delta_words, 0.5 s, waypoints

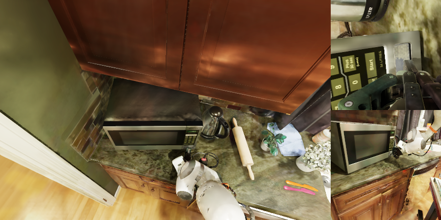R 152 1005 431, 18 48 86, -11 88 -47, 0. Camera 1054, 1 81 59, 100 -1 0

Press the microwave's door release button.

R right 2 away 23 tipnear 1
